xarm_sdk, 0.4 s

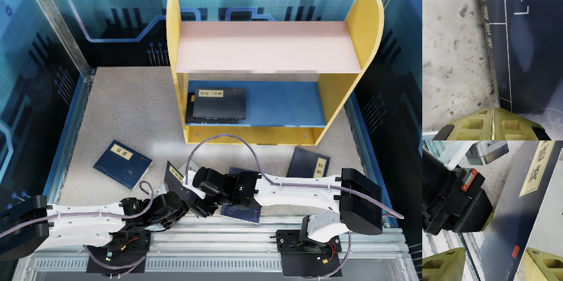R 106 47 106, 17 53 -83, 90 -42 -9, 45. L 101 94 12, 33 -52 -79, 45 -65 61, 0. Camera -167 -3 945, 50 1 -86, 0 -100 -1
right.set_servo_cartesian([106.5, 46.7, 105.8, -174.0, -33.4, 61.9])
right.set_gripper_position(407)
left.set_servo_cartesian([101.5, 93.8, 11.6, 142.4, 1.0, 33.8])
left.set_gripper_position(0)

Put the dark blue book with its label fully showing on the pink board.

right.set_servo_cartesian([108.3, 57.1, 112.0, -177.2, -34.2, 61.8])
right.set_gripper_position(400)
left.set_servo_cartesian([100.6, 97.5, 7.7, 143.0, 0.9, 33.9])
left.set_gripper_position(4)
